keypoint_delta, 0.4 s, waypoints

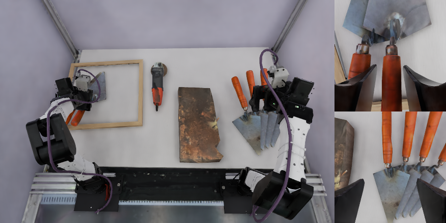R 356 752 443, -14 62 77, 98 1 17, 88. L -432 903 523, -2 79 61, 98 14 -15, 46. Camera 964, -3 88 47, 100 3 0

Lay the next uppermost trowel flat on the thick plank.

R500500500504500501495500499 L503504502494503495503504494
